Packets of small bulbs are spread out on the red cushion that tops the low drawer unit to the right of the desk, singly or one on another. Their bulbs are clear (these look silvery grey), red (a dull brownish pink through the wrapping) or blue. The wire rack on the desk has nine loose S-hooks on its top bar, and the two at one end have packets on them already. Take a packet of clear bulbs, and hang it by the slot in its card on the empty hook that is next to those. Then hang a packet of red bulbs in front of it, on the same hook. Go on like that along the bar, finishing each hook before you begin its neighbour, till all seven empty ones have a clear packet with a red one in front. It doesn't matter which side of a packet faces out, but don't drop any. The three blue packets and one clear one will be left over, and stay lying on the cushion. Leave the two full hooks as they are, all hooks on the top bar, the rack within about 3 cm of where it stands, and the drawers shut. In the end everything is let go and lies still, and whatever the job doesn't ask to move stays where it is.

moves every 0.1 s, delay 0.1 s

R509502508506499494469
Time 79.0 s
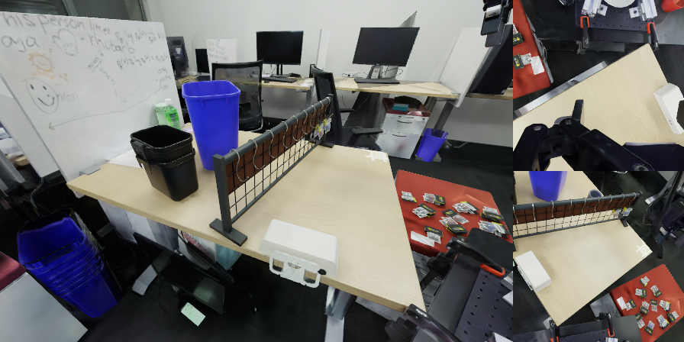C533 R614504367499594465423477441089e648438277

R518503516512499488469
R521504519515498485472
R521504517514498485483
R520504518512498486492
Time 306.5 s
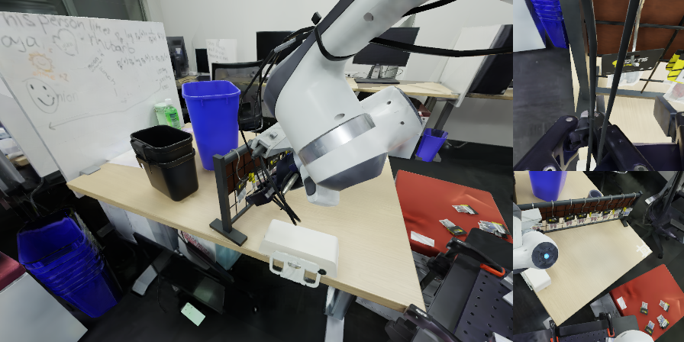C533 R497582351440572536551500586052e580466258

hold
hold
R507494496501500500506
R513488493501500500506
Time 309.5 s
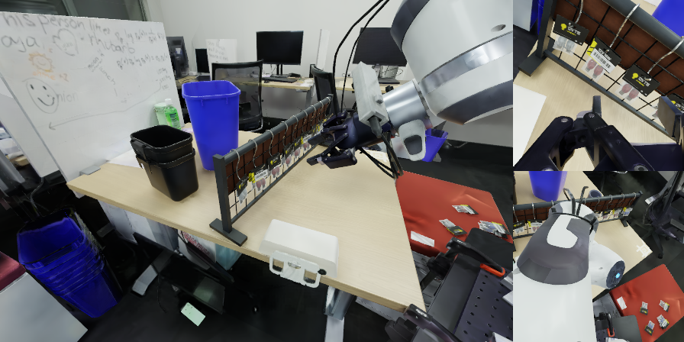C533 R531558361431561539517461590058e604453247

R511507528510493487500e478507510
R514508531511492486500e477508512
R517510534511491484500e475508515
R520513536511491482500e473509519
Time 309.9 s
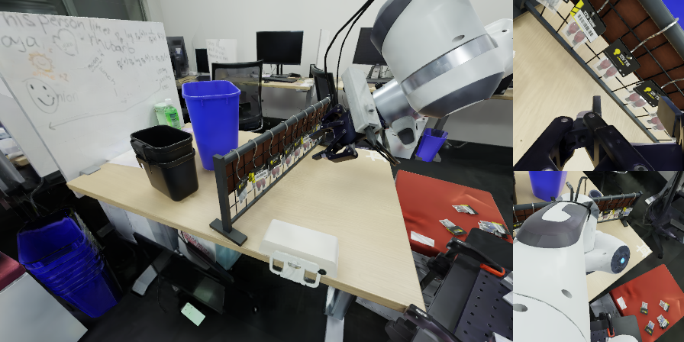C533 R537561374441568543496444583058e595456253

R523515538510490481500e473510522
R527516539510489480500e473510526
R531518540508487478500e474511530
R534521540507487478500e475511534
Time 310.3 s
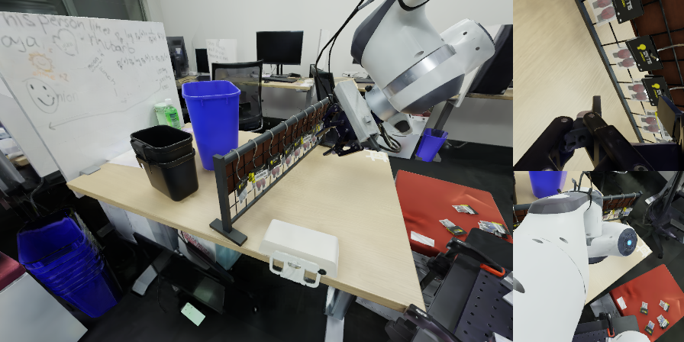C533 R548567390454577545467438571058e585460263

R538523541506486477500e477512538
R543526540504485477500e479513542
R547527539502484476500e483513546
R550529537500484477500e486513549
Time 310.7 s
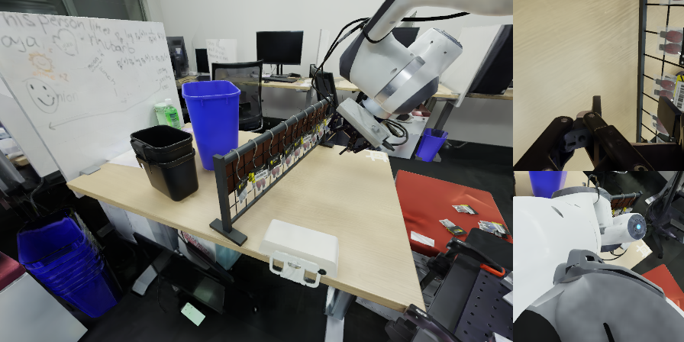C533 R566576405472586543433450555058e577464278

R553531535498483478500e491514552
R557533532496482478500e495514554
R560534529495481480500e501514556
R561535525493481481500e507514557
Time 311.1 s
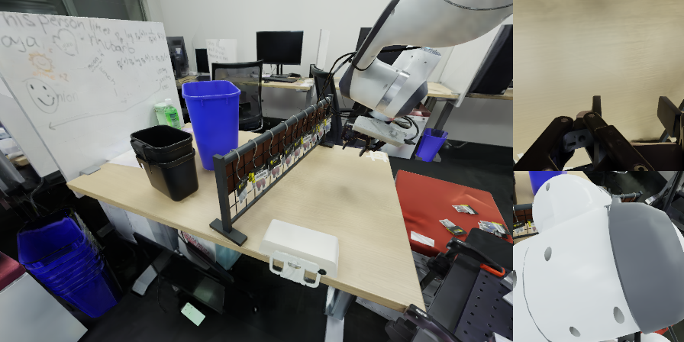C533 R586587417489592537411474538058e574468296

R562536522492480483500e512514557
R563537519490480485500e518515557
R564537515489480487500e523515556
R564537511488479489500e529514553
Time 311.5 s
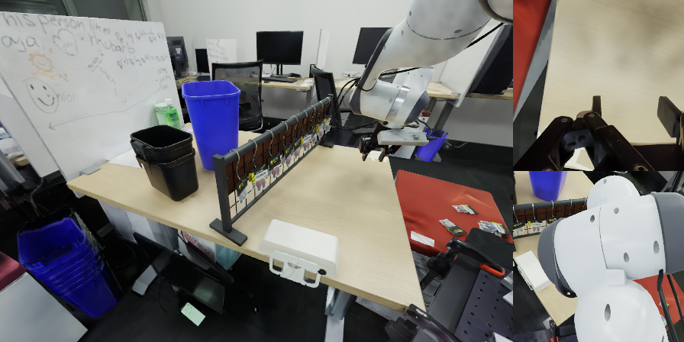C533 R616603426505597523400503508058e580474322

R561536508488479492500e534514550
R560536504489479494500e539514547
R559535502489480495500e543513543
R500500500500500500500
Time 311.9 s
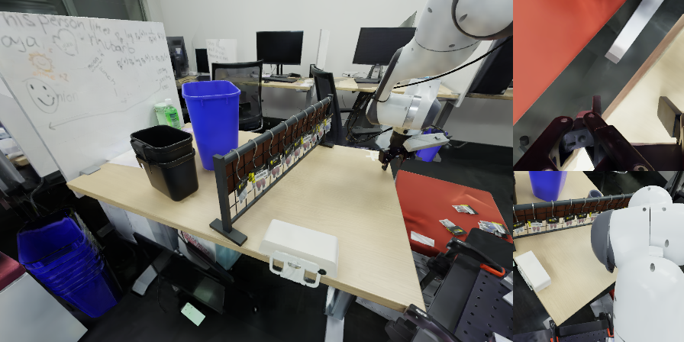C533 R637613429509599512402511484058e592478338

R500500500500500500500
R491499497
R495501498
R502499499
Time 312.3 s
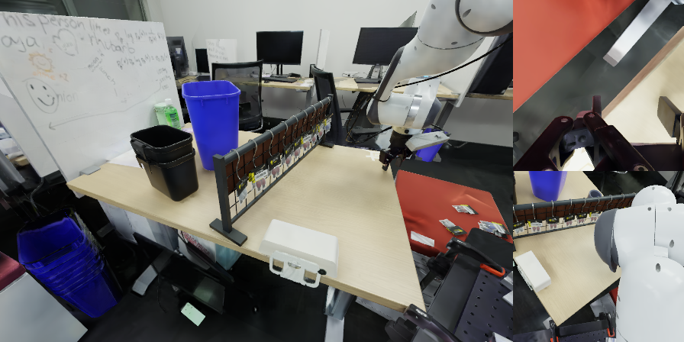C533 R637613429510599511404512475058e593478339

R504501498
R501501498
R500501498
R500501498
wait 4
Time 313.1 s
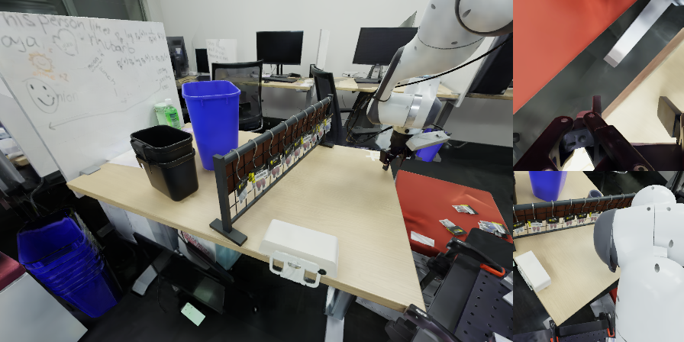C533 R638613429510599510404512476058e593478339

hold
R504493500500497499500
R507486500500493499500
R513476498502489499500
R517471496504487499500
R527477493507486498500
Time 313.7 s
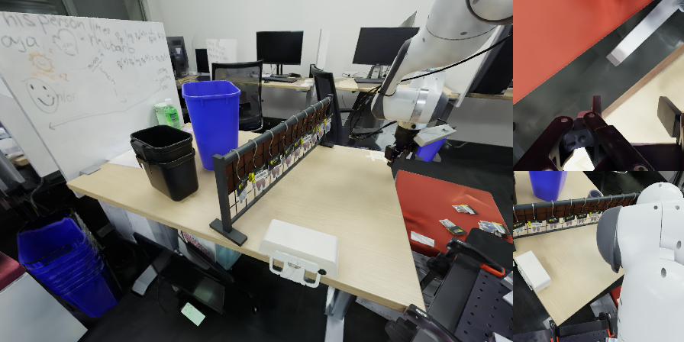C533 R641606429511599513408515465058e595473337

R531487491508486498500
R523497494506491499500
R518503496506492499500
R516506499508490498500
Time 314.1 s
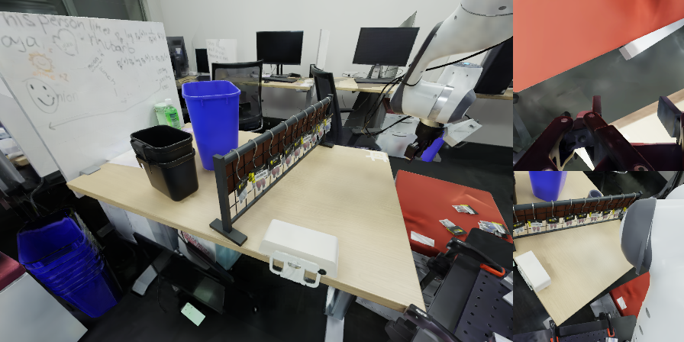C533 R652602426511597522414521453058e603465335

R522510495508491498500
R522508496507492499500
R514505501506493499500
R512507499506494498500
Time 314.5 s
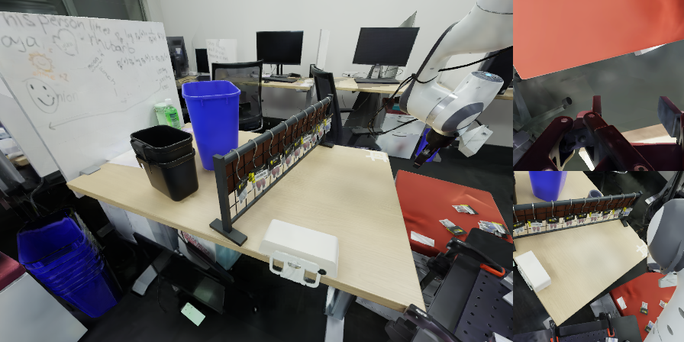C533 R661605424510594533423529443058e615464340

R512508498505494498500
R515508500506494498500
R522512500506491497500e491514509
R526516498506489496500e479519510
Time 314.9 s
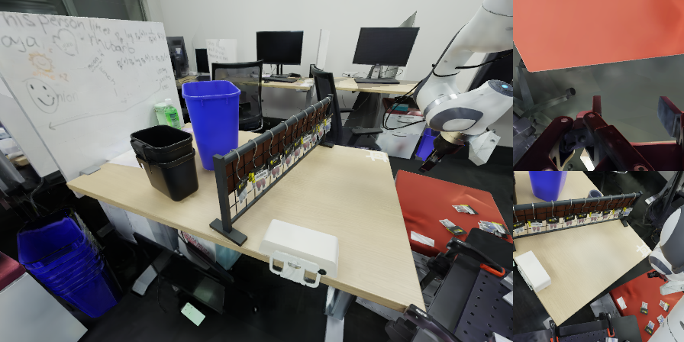C533 R665608423510591540428534439058e621465343

R529518497504489496500
R528519496501489496500
R531518497500489496500e478532513
R521511500500493498500e473529508
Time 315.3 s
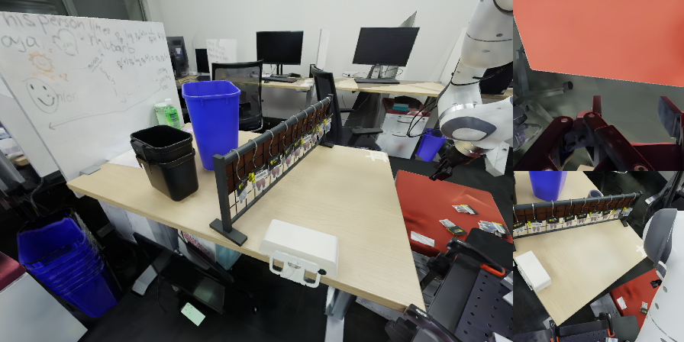C533 R678616421508589545443541429058e615475348

R517513498496493498500
R519515497493492497500
R534516498493492498500e503530515
R536519498491491499500e502536517
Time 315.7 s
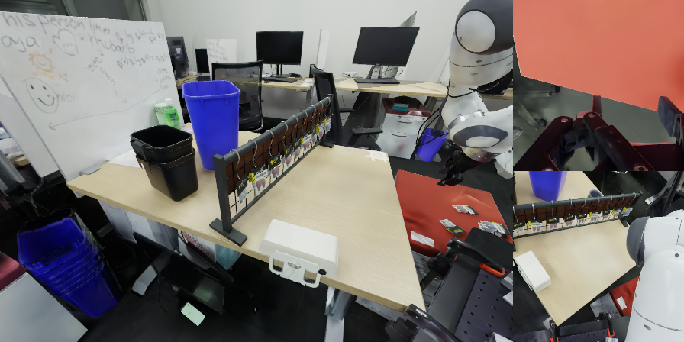C533 R687621420506591540453538420058e609485352

R528520497487490498500
R517514500489493498500
R524512501490494500500
R530515497488492501500e517527512
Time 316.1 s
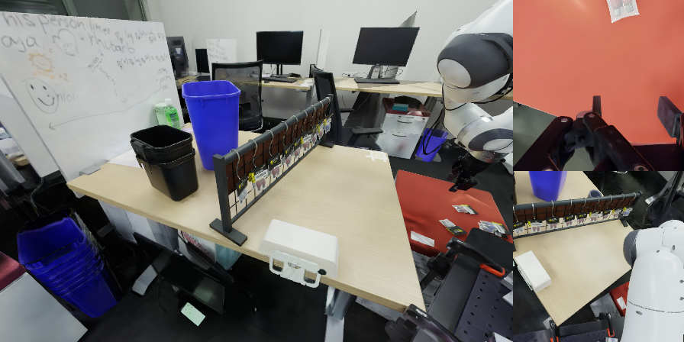C533 R698628418504596526464526410058e612498358

R524515498490494500500e513528511
R522516501491494500500
R522514499490492500500
R527514499490492501500
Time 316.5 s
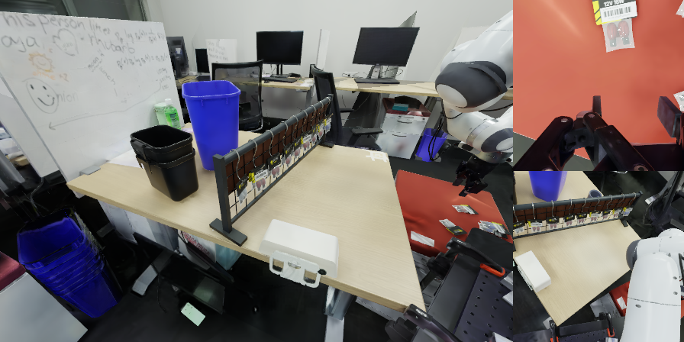C533 R708634417502599512474512404058e618507362

R527515500494494501500
R518512500497495500500
R512509501498495500500
R510508501498496501500
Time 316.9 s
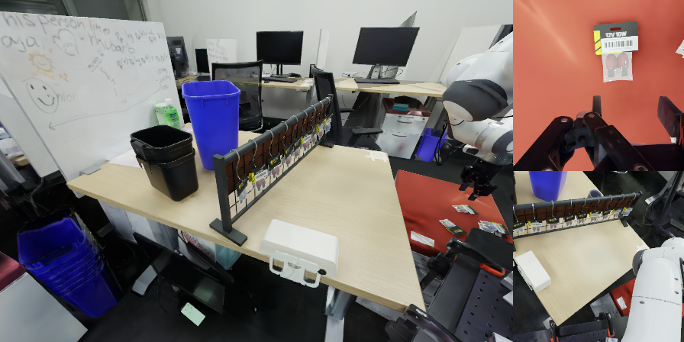C533 R717640416501600503483503402058e627514364

R510507501498497501500
R509505501
R507505501499498500500e513498501
R506505500e513496501
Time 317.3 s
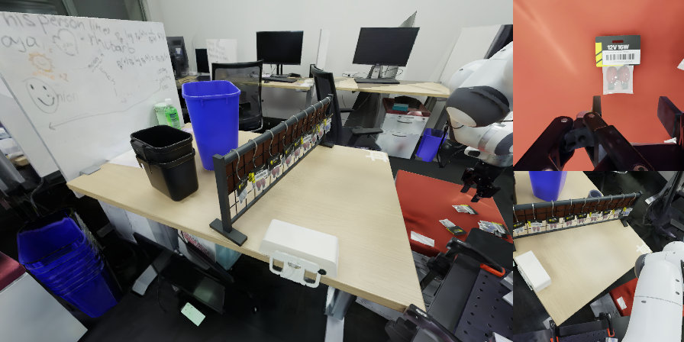C533 R721642415501600500487500401058e631517365

R507505502500498501500
R507504501500498501500
R503503501
R501502501
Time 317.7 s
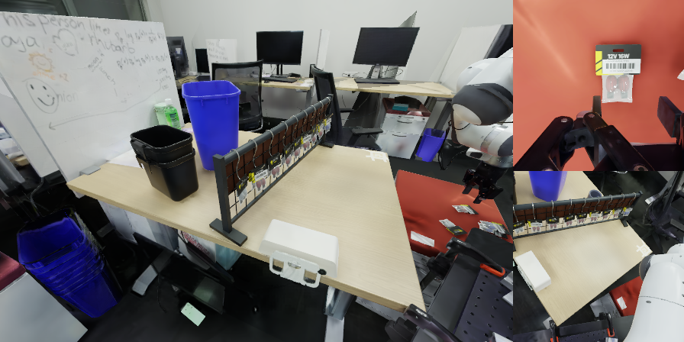C533 R723644415500600499489499401058e635517365

Re504496500
Re504496500
hold
hold
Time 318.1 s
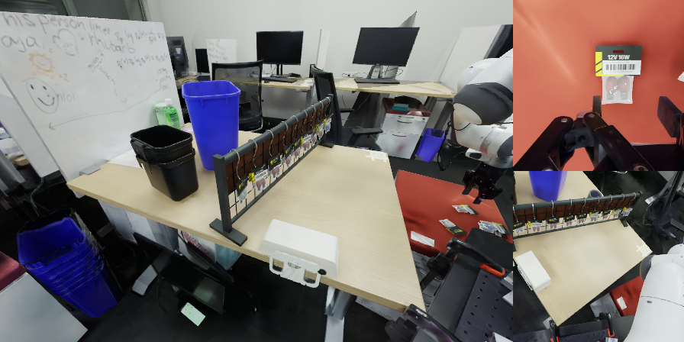C533 R723644415500600499489499401058e635517365

hold
hold
hold
hold
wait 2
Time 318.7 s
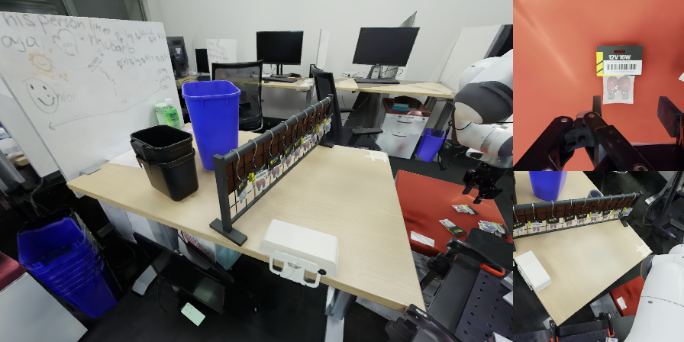C533 R723644416500600500489500401058e636517365

hold
R499506502
R498511503
R498520505
R499523504500499500500
R499519504e513507500
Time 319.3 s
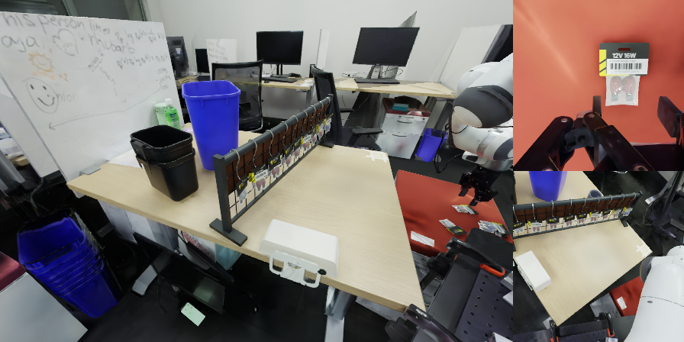C533 R722649417500600499490499401058e637519365

R501514502e514502500
R501511501
R501511501
R500510500
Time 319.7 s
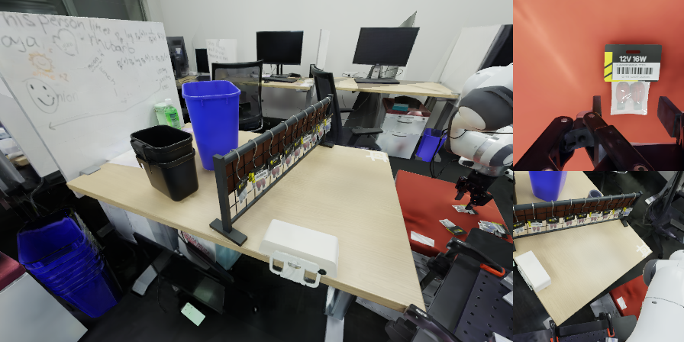C533 R722655417499600500491500400058e641521365

R500508501
R500506500e510497500
R501508500e512497499
R501506500
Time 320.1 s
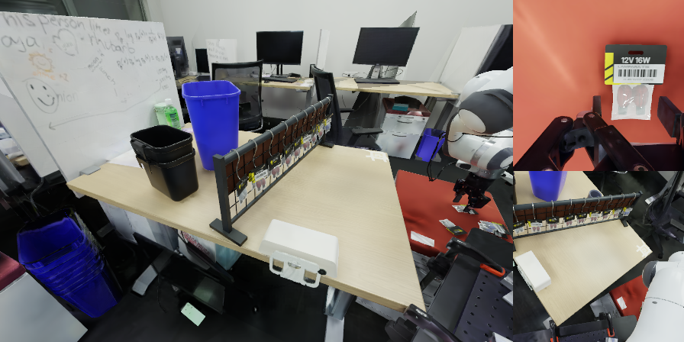C533 R722658418500600500491500400058e642523365

R501504500
R499505499
R499505499500500500467
R501503499500501500467e508496499
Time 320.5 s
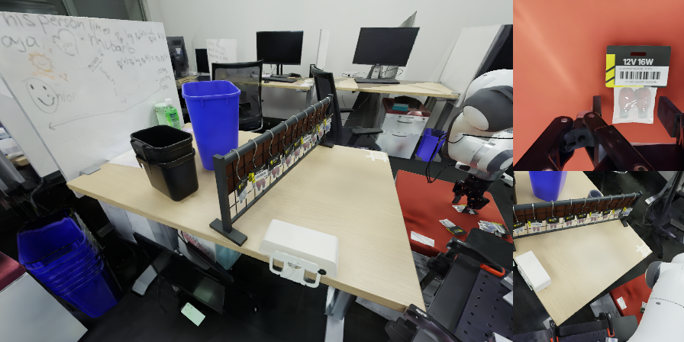C533 R722659418499600500491500400057e645523364

R500501500500501500471e508495499
R500500500500500500481
R500500499500500500488
R499502499500500500488
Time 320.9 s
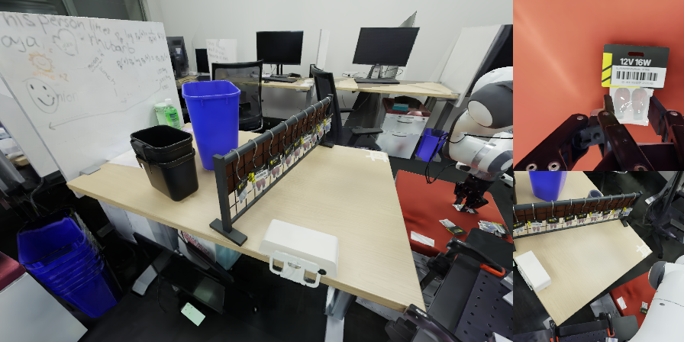C533 R722660418499600500490500400038e647521364

R501501498500500500488
hold
hold
hold
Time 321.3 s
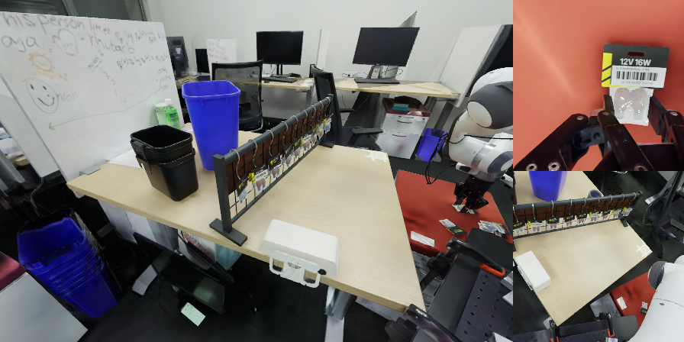C533 R722660417500600500490500400038e647521364

hold
R498491500
R496482499
R489470495500501498490
R482464491501501496490
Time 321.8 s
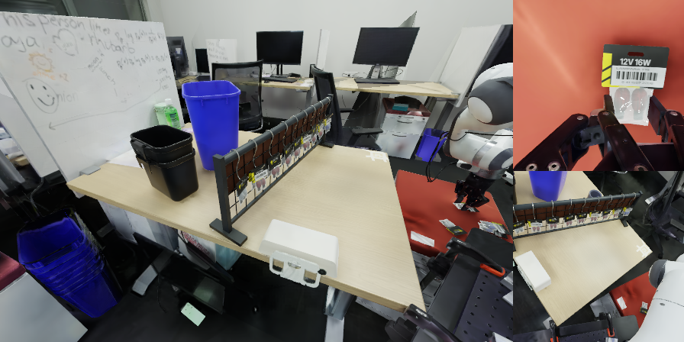C533 R721655418500600501490501400038e644517364

R472461486502501493490
R467459483503502493490e463448491
R464459480502502493490e464447486
R463461481503502493490
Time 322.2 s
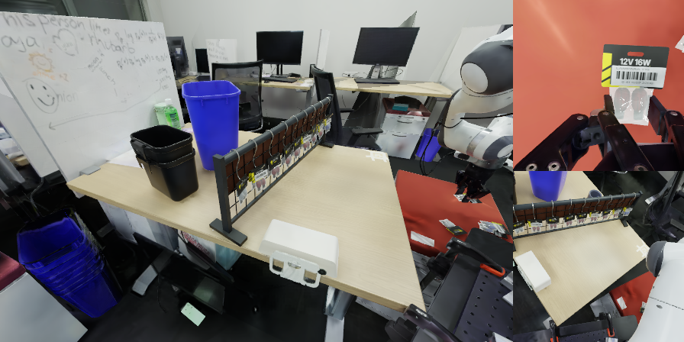C533 R710640413509600504488505401038e631501362

R463464481503502493490
R461466480503502492490
R460465480503502492490
R460465480503502493490e468463468
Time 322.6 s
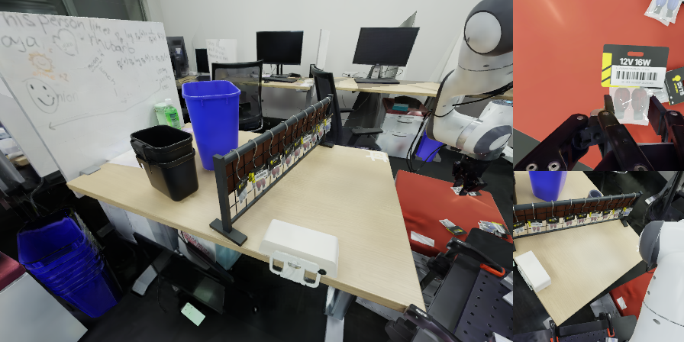C533 R695625407519598508487511402038e616484354

R459467479503502493490e469466465
R461467480503502493490
R460467480503502492490
R458468480503502493490
